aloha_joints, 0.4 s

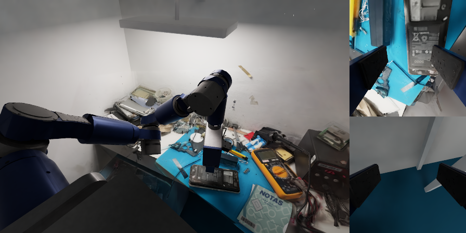R joints -103 78 102 -103 22 44 -13, 570 -401 -213, 75 -2 -66, 0 -100 3, 86. L joints -140 -92 145 -114 -46 132 -20, 446 185 68, 13 0 -99, -87 -47 -12, 63. Torso joints 369. Base. Head 41 38. Camera 101 37 526, 59 53 -61, 66 -75 -1
[-2.437, -1.597, 2.531, -1.983, -0.803, 2.302, -0.346, 0.73, -1.803, 1.354, 1.780, -1.799, 0.390, 0.766, -0.219, 1.00, 0.369, 0.000, 0.000, 0.000, 0.719, 0.660]

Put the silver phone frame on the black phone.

[-2.433, -1.369, 2.399, -1.958, -0.809, 2.307, -0.023, 0.72, -1.803, 1.354, 1.780, -1.799, 0.390, 0.766, -0.219, 1.00, 0.369, 0.000, 0.000, 0.000, 0.718, 0.659]
